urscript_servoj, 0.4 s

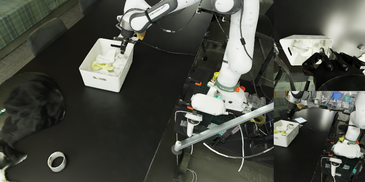R joints 14 12 -7 -117 12 140 -16, 630 100 311, 18 15 -97, -25 96 10, 28. Camera 77 1009 1126, 30 -60 -75, -89 -45 0
servoj([0.2370, 0.2041, -0.1156, -2.0368, 0.2174, 2.4368, -0.2856])
rq_move(175)

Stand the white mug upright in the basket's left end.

servoj([0.2456, 0.1735, -0.1168, -2.0939, 0.1998, 2.4897, -0.2736])
